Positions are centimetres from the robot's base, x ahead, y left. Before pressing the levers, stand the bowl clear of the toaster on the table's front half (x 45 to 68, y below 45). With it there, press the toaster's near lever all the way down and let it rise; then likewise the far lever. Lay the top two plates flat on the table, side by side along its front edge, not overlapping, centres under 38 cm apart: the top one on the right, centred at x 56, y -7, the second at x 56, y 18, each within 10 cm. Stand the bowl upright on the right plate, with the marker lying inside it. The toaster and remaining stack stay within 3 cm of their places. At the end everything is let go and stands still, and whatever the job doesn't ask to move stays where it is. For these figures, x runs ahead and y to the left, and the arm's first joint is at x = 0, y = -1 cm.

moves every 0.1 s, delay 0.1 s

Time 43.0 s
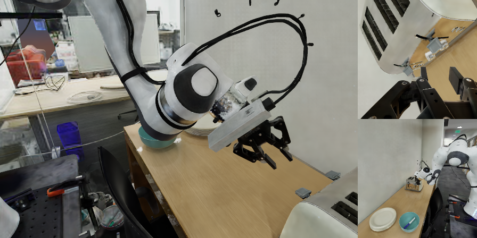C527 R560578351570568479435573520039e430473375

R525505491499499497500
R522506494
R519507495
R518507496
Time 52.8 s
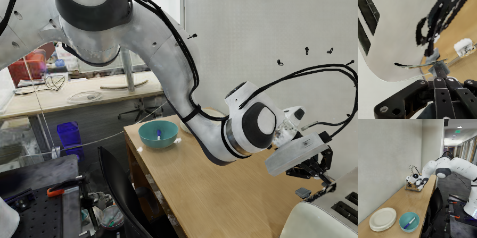C527 R596599357573565478438576519001e455503366

R502514500
R502512500
R502511500
R502508500
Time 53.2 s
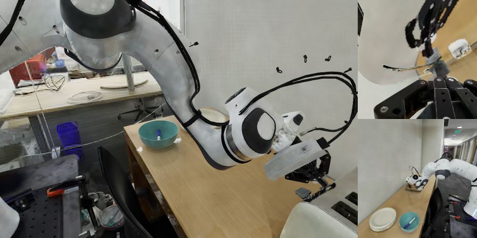C527 R597603357572565478438576520001e456506367

R501511499
R500514498
R499514498
R498514497
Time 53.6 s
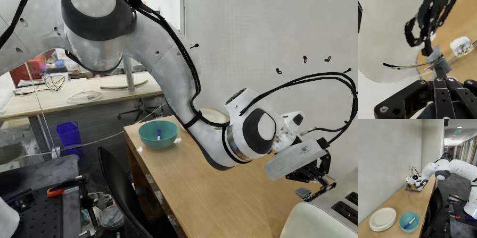C527 R598603358573565478438576520000e456507366

R498514496
R497514496
R497514496
R497514496
R497514496
R497514496
R497514496
R497500496
R497486496
R497470496
R497455496
R490449507500501502500
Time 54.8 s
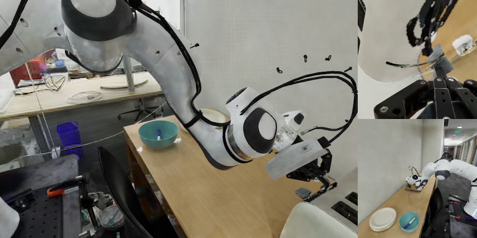C527 R599601358574564479439577520001e456506366

R480450518501501505500
R470467531503500508500
R462484540504500510500
R458496544505500511500
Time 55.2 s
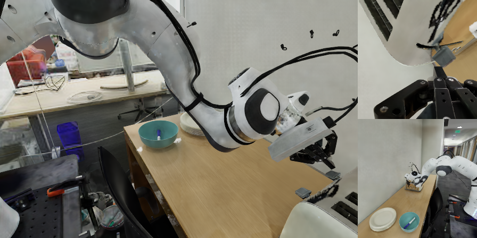C527 R599589364574565481440576526001e454498365

R463500532502500509500
R465501530502500509500
R465501530503500508500
R464501535505501509500
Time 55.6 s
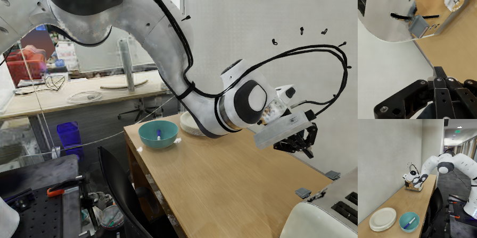C527 R592591376570570487435570530001e452493367

R469498527504502508500
R468498529505502508500
R467498531505502508500
R464500536506502508500
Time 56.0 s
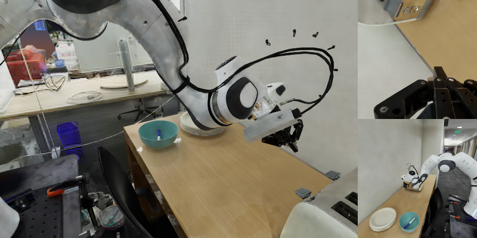C527 R587593386567574492432565534001e451491367

R468499527504502508500
R468499528505502508500
R467499529505502508500
R464500534506502509500
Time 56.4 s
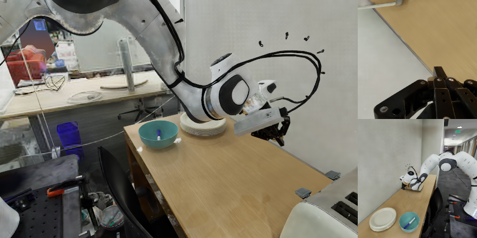C527 R582595397563577497430559539001e449490368

R469499526504502508500
R468500527504502508500
R468500528505502508500
R466501534506502508500
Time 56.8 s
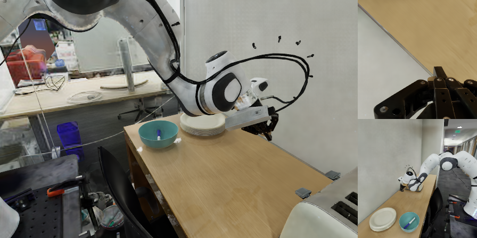C527 R576597408559580502427552544001e448489369

R470500526504501507500
R470500527504501507500
R470501529504501508500
R468502534505502508500
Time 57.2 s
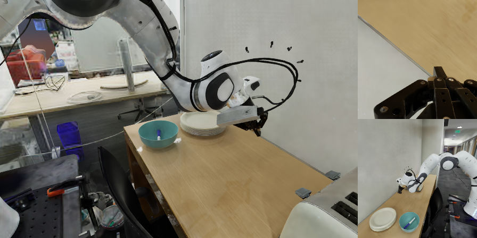C527 R570599418556582509426546549001e448489370

R473500526503501507500
R473500528504501507500
R473500531504501507500
R471502536505501508500
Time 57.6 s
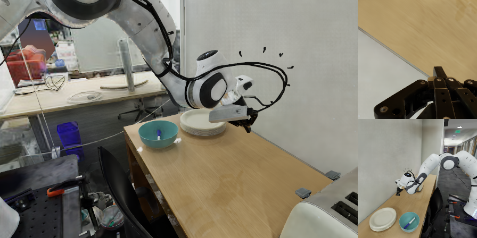C527 R564600428552584514424538553001e447489371

R476501528503501507500
R476503530503501507500
R476505532504501507500
R474507538505500507500
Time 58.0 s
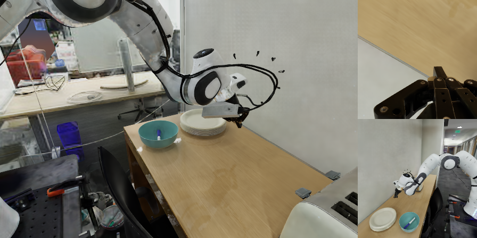C527 R558601438548585520423530557001e447490371

R478507530503500506500
R478509531504500506500
R478510534504500506500
R475511540505500507500
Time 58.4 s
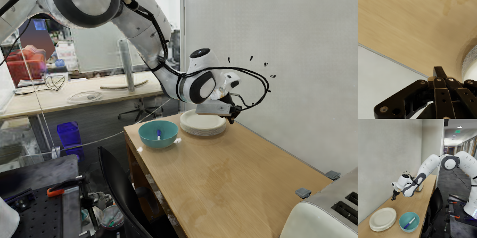C527 R553602448544586526422522559001e447491372

R479510532503500505500
R478510533504500505500
R478511535504500506500
R475511541505500506500
